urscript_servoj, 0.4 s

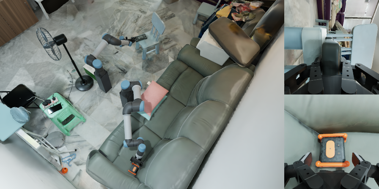R joints -315 -27 49 -143 -108 27, -634 -957 531, -57 -13 -81, -21 98 0, 85. L joints -173 -8 53 -45 120 90, 904 368 313, 92 -40 0, 0 0 100, 31. Camera -780 -1187 2771, 34 29 -89, 64 -77 0
servoj([-5.4986, -0.4771, 0.8620, -2.5042, -1.8859, 0.4761]) # right
rq_move(1) # right
servoj([-3.0193, -0.1361, 0.9203, -0.7867, 2.0982, 1.5688]) # left
rq_move(161) # left

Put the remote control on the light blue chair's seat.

rq_move(0) # right
servoj([-3.0179, -0.1222, 0.9110, -0.7878, 2.0994, 1.5687]) # left
rq_move(255) # left
